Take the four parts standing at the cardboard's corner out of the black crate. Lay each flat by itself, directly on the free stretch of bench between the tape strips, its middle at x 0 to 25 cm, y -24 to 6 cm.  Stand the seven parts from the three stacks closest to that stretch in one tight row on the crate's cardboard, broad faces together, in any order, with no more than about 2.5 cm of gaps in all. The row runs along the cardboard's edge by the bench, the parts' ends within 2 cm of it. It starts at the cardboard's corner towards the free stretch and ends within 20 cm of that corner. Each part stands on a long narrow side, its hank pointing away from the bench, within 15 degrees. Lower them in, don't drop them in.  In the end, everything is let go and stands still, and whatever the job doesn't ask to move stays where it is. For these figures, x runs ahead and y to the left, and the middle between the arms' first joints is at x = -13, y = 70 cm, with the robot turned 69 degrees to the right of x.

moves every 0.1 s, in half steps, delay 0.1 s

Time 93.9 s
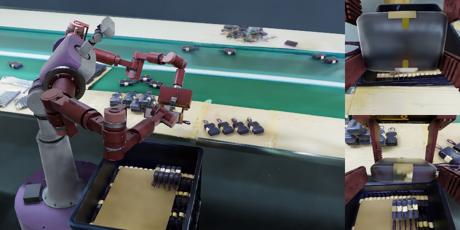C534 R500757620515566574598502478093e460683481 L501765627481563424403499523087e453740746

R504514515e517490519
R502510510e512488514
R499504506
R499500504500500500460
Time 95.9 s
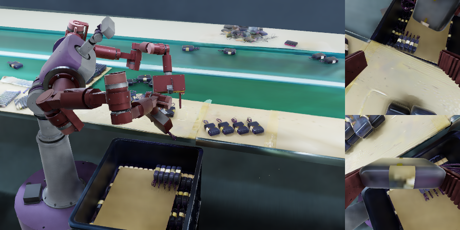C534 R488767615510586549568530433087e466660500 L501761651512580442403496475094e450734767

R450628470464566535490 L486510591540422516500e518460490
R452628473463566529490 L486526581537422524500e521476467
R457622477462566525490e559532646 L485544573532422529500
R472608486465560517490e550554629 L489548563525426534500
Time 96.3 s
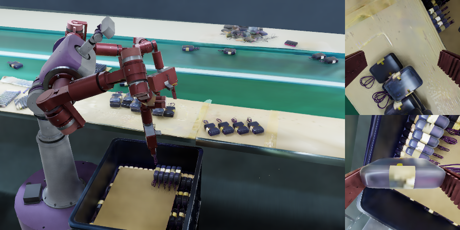C534 R478792609505598519515518403087e477655529 L498766671521596480437498422094e453726766

R485596494470552512490 L488546551519428535500
R490582497481532507490 L488542539512446528500
R494570499489512504490 L491538531505464521500
R498556500496504501490 L496530524502480510500
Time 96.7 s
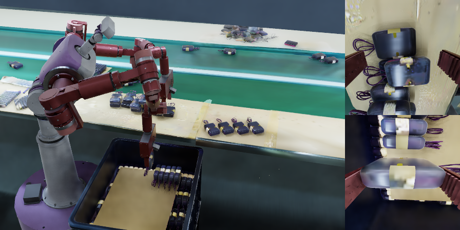C534 R475812608500600499483499402087e485666550 L496775682503600498479499402094e455726760

R498544500 L500522516
R498528500 L501514508
R498516500 L502510502
R498508498 L500504500
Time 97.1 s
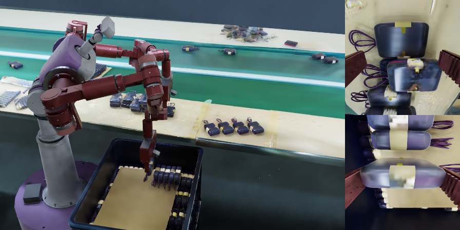C534 R475820607500600498481498402087e487673554 L495780684500600499485499401094e454728761

hold
hold
hold
R502504500 L502504500
R504506501 L505508497
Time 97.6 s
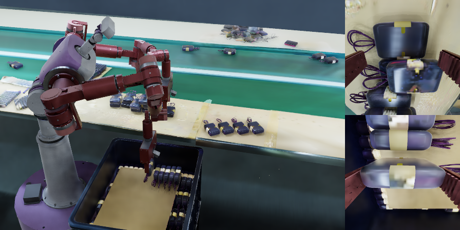C534 R475821607500600498481498402087e487673554 L495780684500600499485499401094e454728761

R506514499502500498490 L506516499
R506522499503500496490 L508524499
R504526499 L506528501
R502526500502500498490 L503528507
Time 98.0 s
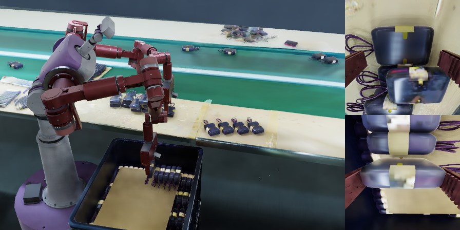C534 R476824607501600499481499402087e488676555 L497784684500600499485499401094e453730761

R502526498 L499528504
R502524498 L500528500
R502516498 L500520500
R504510499 L500510502
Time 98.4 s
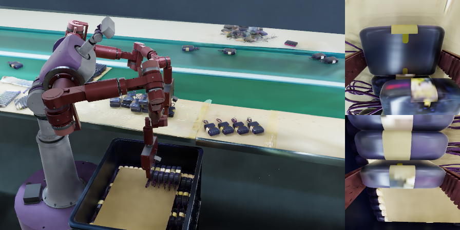C534 R477829607502600500481500402087e489679556 L497790684500600499485499401094e452732761

R502506498 L500504500500500500460
R502502498 L500502500500500500460
R502500498500500500514 L500500500500500500460
R500500498500500500506 L500502500500500500460
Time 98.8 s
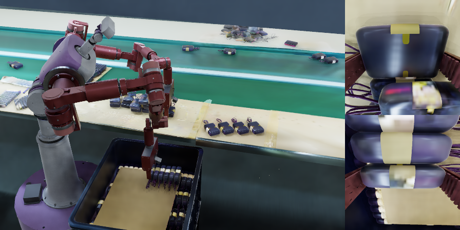C534 R477830607502600500481500402088e489680556 L497791684500600499485499401087e452733761

L500502500500500500460
hold
hold
hold
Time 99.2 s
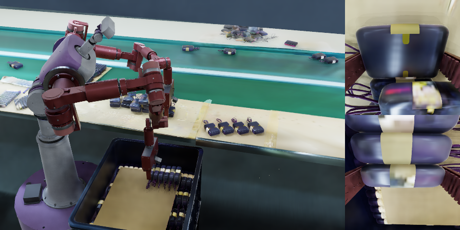C534 R477830607502600500481500402093e489680556 L497791684500600499485499401087e452733761

R502490502 L502498498
R501482504 L507496495
R501448504 L511490494
R501416504 L513484494
R508384501 L510464498
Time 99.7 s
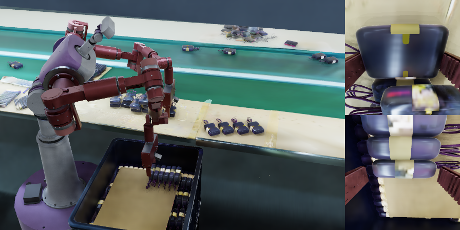C534 R477823607502600500482500402093e487674553 L499790684500600499486499401087e453731760

R510364498500498498500 L504448501
R525362498509482495500 L501438490500506498490
R535366495517468494500e456444372 L503434480501510496490
R541376494528448486500e451472339 L505432452496530487490
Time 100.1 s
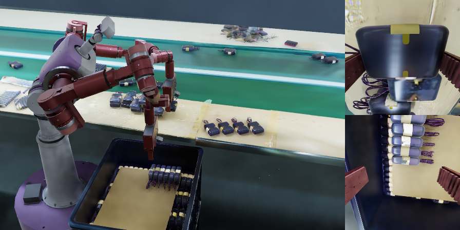C534 R480795607503600505493505400093e480657538 L500779683501600500483500401087e455726758

R543386496537430481500 L507432428493550479490
R546400503538428473500 L504448416488564474490
R545414509539430467500 L503464410482574473490
R544426515536430461500 L503482410478576474490
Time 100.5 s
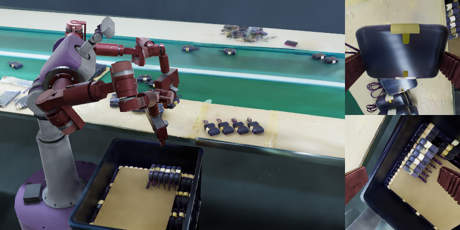C534 R489772608509594534548526416093e468658505 L501766666514598489444499417087e458721755

R543434521535434455500 L505496412475576478490e488542502
R531448525534438450500 L499500409472576484490e487548494
R519460525532442448500 L496500404470574487490
R511476522525460457500 L496500404467574493490
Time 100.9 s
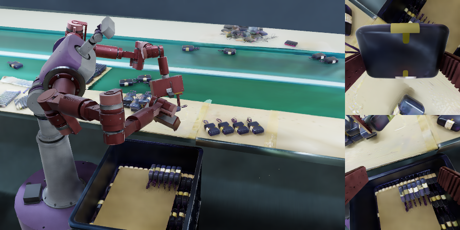C534 R497758613514576563591515461093e459672484 L502764646514590460406499465087e456728754

R507488519519476470500 L495500408468574497490
R502494510508486485500 L496500429473558502490
L496498445479544505490
L499496467489524504490
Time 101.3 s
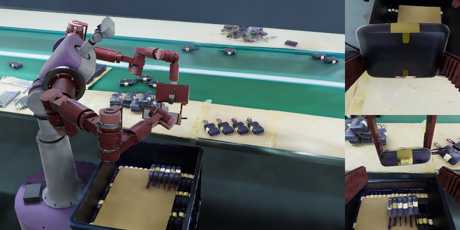C534 R498756617515565574598501479093e457682478 L502764629490579439401499515087e456732745

L500496488496508501490
L499496496
hold
hold
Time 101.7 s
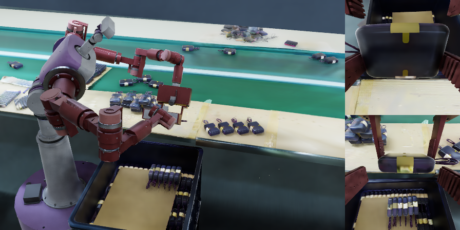C534 R498756617515565574598501479093e457682478 L501764626485576437403499523087e457732740

hold
R503500505
R505500507
R508504511500502500500
R510510518
R507514519498502500500
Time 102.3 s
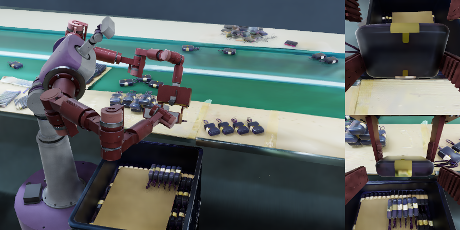C534 R499756619516565574598502478093e458681480 L501764626485576437403499523087e457732740

R504516517e521488523
R502516516
R504514517
R502508510
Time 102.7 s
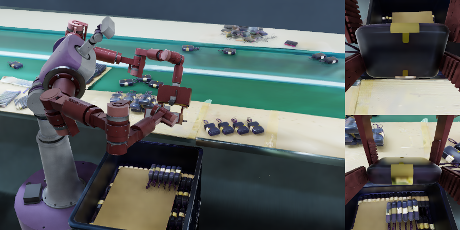C534 R500759622516566573597501477093e462680484 L501764626485576437403499523087e457732740

R501504506
R500502502500500500460
R500502502500500500460
R500502500500500500460
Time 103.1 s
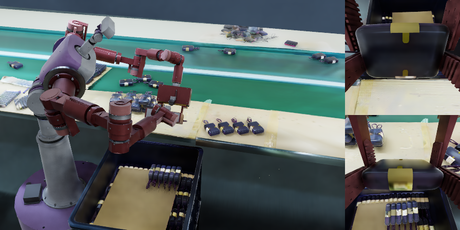C534 R501760623516566573597501477087e464680486 L501764626484576437403499523087e457732740

R500500500500500500460
R500500500500500500460
hold
L502500502500500500514
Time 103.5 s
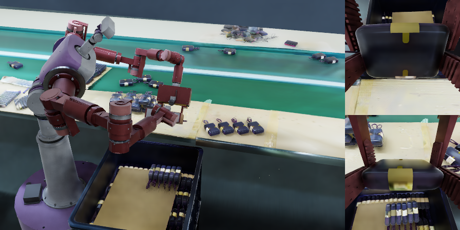C534 R501760624517566573597501477087e464680486 L501764626484576437403499523087e457732740

L501500504500500502506
R496500497 L504488513
R493498495500500502490 L507480519
R475498488494510513490 L506476525
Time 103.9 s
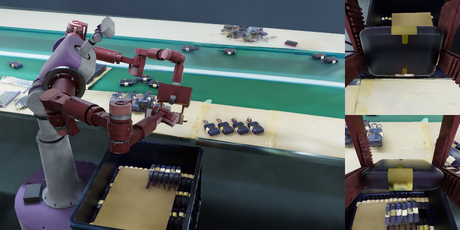C534 R501760623516566573597501477087e464679486 L501762627484576437403498523094e457731741

R458500484488520525490 L507474531
R448504480480534538490 L510478540
R443508475473548548490 L513480550
R443538473469554548490 L514486553
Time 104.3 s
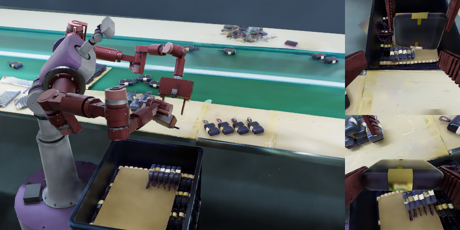C534 R491761619514578561586521454087e464668491 L503757635484576437403498523093e457729745

R443570473467558546490 L513490548
R439604473466562539490e545436634 L511492548
R439628473464566535490e555462658 L511492550
R443628475461566531490 L511492548
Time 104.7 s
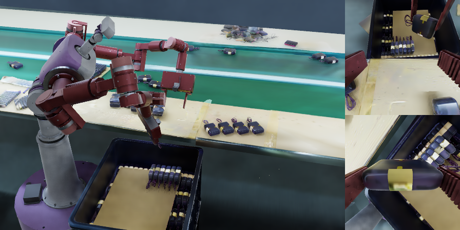C534 R478779612507594534543528414087e471654514 L506755646484576437403498523093e456729752

R449620478462566527490 L512492544
R466606487465558519490 L508496529
R481596493468552513490 L504498515
R488582496481534507490 L501500506
